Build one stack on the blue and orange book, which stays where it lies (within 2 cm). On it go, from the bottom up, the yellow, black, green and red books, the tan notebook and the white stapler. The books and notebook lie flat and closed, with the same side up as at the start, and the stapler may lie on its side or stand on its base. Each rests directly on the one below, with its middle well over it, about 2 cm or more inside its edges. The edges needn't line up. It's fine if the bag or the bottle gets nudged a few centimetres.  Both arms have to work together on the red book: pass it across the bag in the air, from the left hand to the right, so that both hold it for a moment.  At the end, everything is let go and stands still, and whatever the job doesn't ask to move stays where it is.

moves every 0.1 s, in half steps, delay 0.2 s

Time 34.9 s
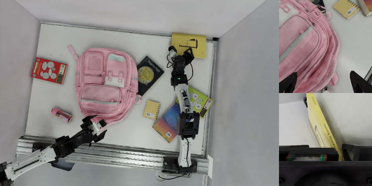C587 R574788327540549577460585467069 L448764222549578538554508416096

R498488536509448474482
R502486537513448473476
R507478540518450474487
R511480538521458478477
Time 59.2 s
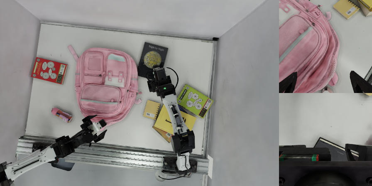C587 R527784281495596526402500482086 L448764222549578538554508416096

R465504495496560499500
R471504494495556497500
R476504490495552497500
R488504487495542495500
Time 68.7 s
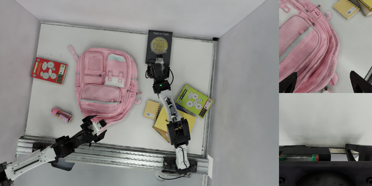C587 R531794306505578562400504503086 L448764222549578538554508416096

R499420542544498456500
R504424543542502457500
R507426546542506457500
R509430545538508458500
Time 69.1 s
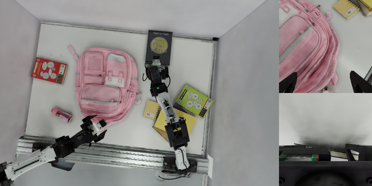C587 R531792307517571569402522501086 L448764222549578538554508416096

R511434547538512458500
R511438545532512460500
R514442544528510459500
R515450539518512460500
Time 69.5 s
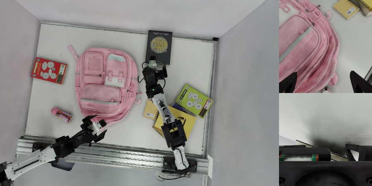C587 R531790308532560573409541506086 L448764222549578538554508416096

R516456535511512459500
R516464529501516466505
R516470520492518473505
R514478513486522479507
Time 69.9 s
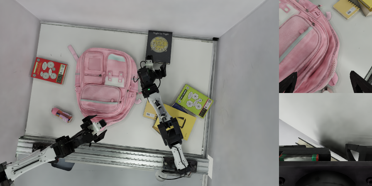C587 R532789309546551573418556513087 L448764222549578538554508416096

R515486502481524483500
R512490497487520489500
R514492492495516495500
R514494492499512498500
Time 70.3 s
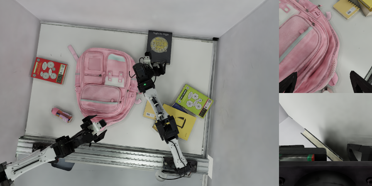C587 R532787311558549565427567514094 L448764222549578538554508416096

R513494494502508499500
R513494496499508498500
R512494497501506498500
R512494497501506498500
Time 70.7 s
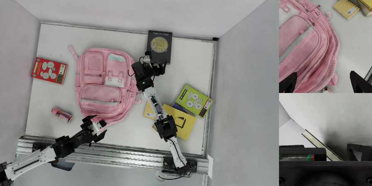C587 R533787311560550562428568515094 L448764222549578538554508416096

R510494499
R508494500
R506494500
R505494503
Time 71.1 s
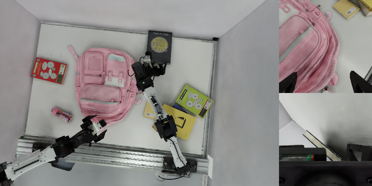C587 R533787310561550561429568516094 L448764222549578538554508416096

R503494503
R504494505
R501494504
R501496504
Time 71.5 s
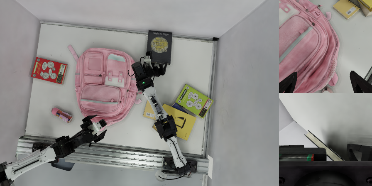C587 R534787310562550560429569516094 L448764222549578538554508416096

R501496504
R501496504
R501496504
R501496504
R501496504
R498492509493490491500
R494490514486480481500
R491486521480468472500
R488484524479462469500
R485482527479456471495
R481482528480452472495
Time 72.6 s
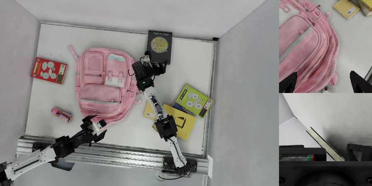C587 R534786312562547563436577505094 L448764222549578538554508416096

R480480531480446472488
R478478531480442474491
R474474532483440476485
R470468533485438475490
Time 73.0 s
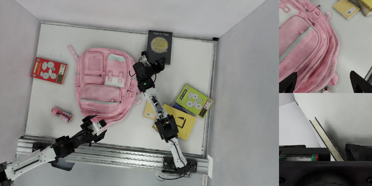C587 R533787314556544570449585488081 L448764222549578538554508416096

R468464534489436476483
R466458534492436477489
R464456533496434478478
R462452536498434480484
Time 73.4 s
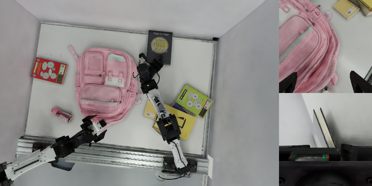C587 R532789317544545578466588469062 L448764222549578538554508416096

R462446536503432481478
R460436536508432483488
R462434534511438487477
R461430530512446492484
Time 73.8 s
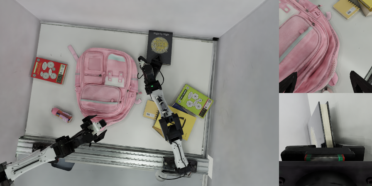C587 R532792320529546584485589456035 L448764222549578538554508416096

R461428523514458498469
R465456514505464503477
R462482498497470505485
R460488491495474505486
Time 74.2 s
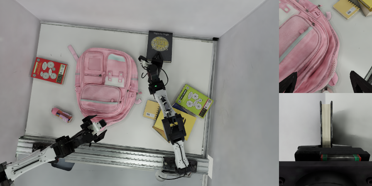C587 R532783324521538590495592462014 L448764222549578538554508416096

R460480484495474505486
R459470478495476505490
R456452469495476504490
R451438460495478504490
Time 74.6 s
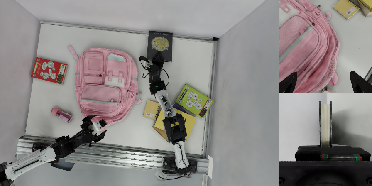C587 R533783324520538590495592462014 L448764222549578538554508416096

R447414446495480504490
R445392439497480503490
R451372420499484504490
R447386436503484503490
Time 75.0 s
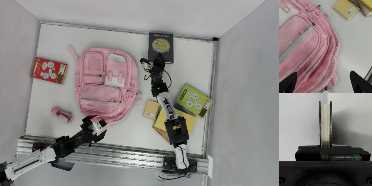C587 R534779318518541589496591459014 L448764222549578538554508416096

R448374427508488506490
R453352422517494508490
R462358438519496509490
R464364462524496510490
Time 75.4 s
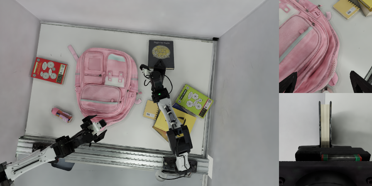C587 R533775307518548586499587451014 L448764222549578538554508416096

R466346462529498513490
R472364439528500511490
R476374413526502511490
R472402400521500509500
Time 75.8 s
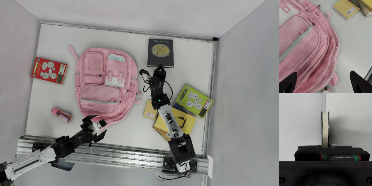C587 R534765299521546586498588453000 L448764222549578538554508416096

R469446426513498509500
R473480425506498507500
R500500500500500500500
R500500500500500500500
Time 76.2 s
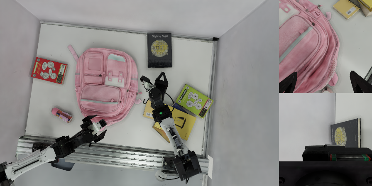C587 R535753289524539589495592461000 L448764222549578538554508416096

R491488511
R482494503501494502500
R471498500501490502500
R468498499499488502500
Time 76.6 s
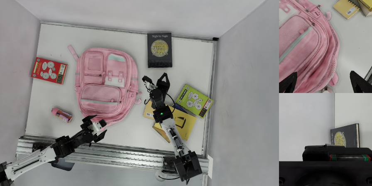C587 R538754288529539588494592462000 L448764222549578538554508416096

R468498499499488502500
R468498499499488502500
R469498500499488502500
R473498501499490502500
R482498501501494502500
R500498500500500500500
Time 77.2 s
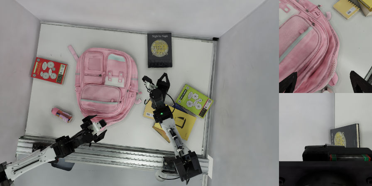C587 R537754288527539588494592461000 L448764222549578538554508416096

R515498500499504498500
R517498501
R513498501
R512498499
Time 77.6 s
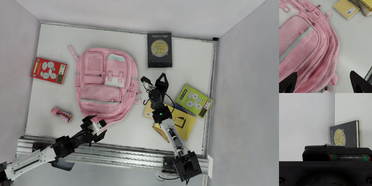C587 R536754288526539588494592461000 L448764222549578538554508416096

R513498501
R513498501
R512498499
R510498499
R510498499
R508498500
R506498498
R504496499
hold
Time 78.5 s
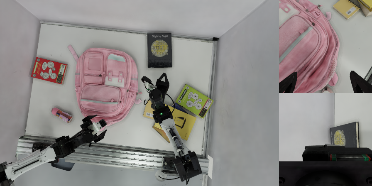C587 R537754288527539588494592461000 L448764222549578538554508416096

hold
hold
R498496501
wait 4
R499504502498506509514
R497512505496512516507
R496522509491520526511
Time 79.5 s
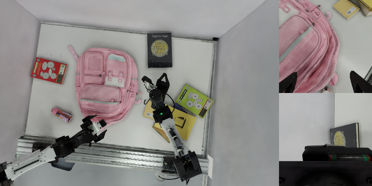C587 R537754288528539588494592461000 L448764222549578538554508416096

R496540509487526535500
R496566507480530539513
R498584501475532542508
R499588498473534543513
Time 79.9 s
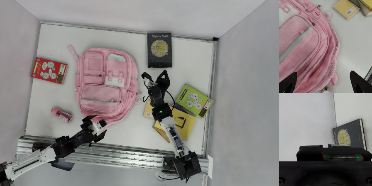C587 R536750291530542586481591462013 L448764222549578538554508416096

R499584498473534545508
R499580498474534547513
R499582498474534547508
R497584497472534547513
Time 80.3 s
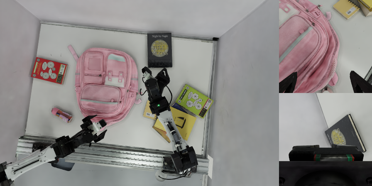C587 R536756293533555576456581461029 L448764222549578538554508416096

R494586493470534548508
R493588491470532548513
R493586490470534550508
R493586490470534548513
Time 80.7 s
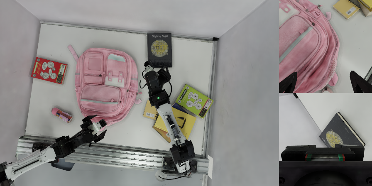C587 R535761296531567567435567464044 L448764222549578538554508416096

R491584490470534550508
R490584488470532550513
R490586486468532549508
R488582487468532549513
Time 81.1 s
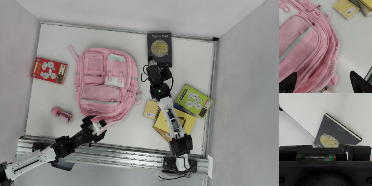C587 R535765298526577559419551470058 L448764222549578538554508416096

R487580489470534548508
R485582485468534549513
R485582483468534549508
R485576483469530546511
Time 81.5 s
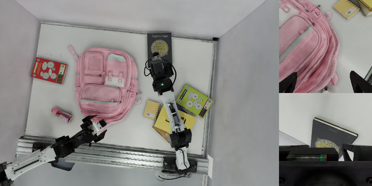C587 R535771301516586548406528481075 L448764222549578538554508416096

R486574479471528544506
R485564477472522535506
R486558479475518530500
R484560482479512521500
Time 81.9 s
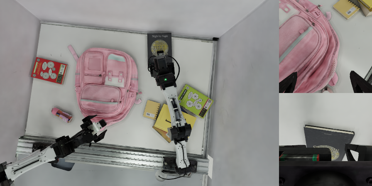C587 R535776302507591541401511491086 L448764222549578538554508416096

R488568479479506514500
R490580478479504508500
R492586479479502506500
R495582481481502505500
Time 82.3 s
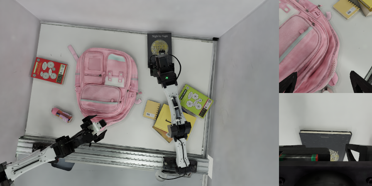C587 R534779302501593537400503496087 L448764222549578538554508416096

R493582483483502505500
R494574485485502504500
R494570487487502504500
R494572487487502504500
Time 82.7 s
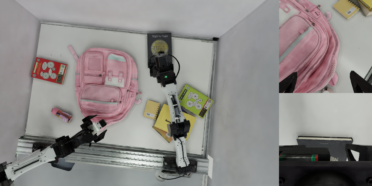C587 R534783302501594534400503496087 L448764222549578538554508416096

R494574487487502506500
R496574485487502506500
R494574485487502506500
R494562487489502505500
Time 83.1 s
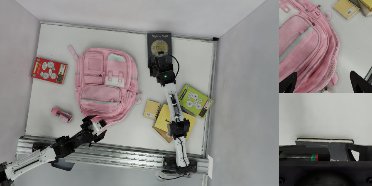C587 R534786302502594534400503496087 L448764222549578538554508416096

R493552491491502505500
R495554489489502505500
R496554487489502505500
R496552485489502505500
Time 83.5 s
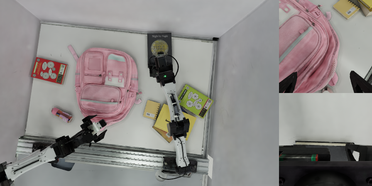C587 R533789302502594533400503496087 L448764222549578538554508416096

R494548487489502505500
R496546485489502505500
R496544485489502505500
R496542487491502505500
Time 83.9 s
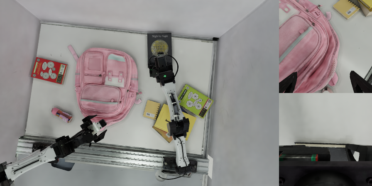C587 R533790302502594533400503496087 L448764222549578538554508416096

R499534488492502502500
R500524492
R499506498
hold
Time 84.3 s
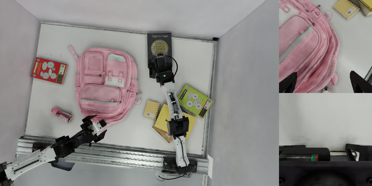C587 R533795300500596529400501497087 L448764222549578538554508416096

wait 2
R499498504504500499500
R499496511508500500500
R500494516508500500500
R500492521508500500500
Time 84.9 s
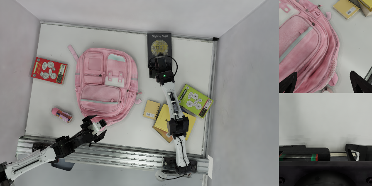C587 R533795300500595530400501498087 L448764222549578538554508416096

R499488525508500500500
R499484532508500500500
R500482531510500499500
R502480529512500499500
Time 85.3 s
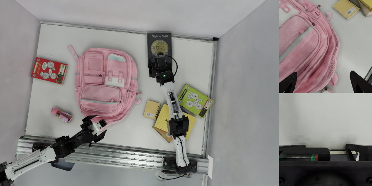C587 R533795303500595533400500498087 L448764222549578538554508416096

R503480526514502498500
R501480533518504499500
R500480535520504498500
R498478536520506498500
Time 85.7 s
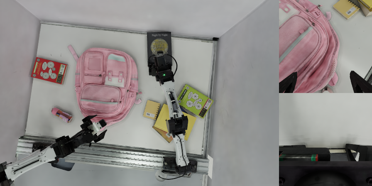C587 R532795305499594534400500498087 L448764222549578538554508416096

R496478537527508499500
R494478537531510500500
R489480536537512498500
R487482535539514497500
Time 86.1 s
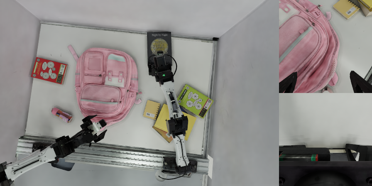C587 R532795305500593536400501499087 L448764222549578538554508416096

R486486533539516497500
R488488530539516497500
R487492529534516497500
R487496527531514498500
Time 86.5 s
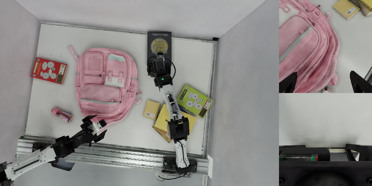C587 R531795306503588548400501504087 L448764222549578538554508416096

R490496524524510497500
R495496520518508497500
R496496516512504497500
R497496513510502497500
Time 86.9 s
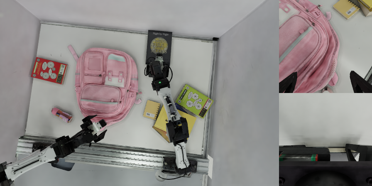C587 R529795307506583556400501509087 L448764222549578538554508416096

R497496513508500498500
R497498513508500498500
R499496511508500498500
R499496511508500498500
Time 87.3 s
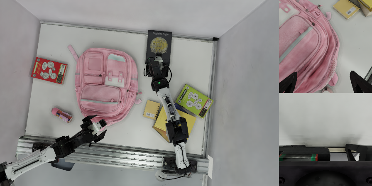C587 R529795307506582557400501510087 L448764222549578538554508416096

R499498511508500498500
R499498511506500498500
R499498511
R501498510
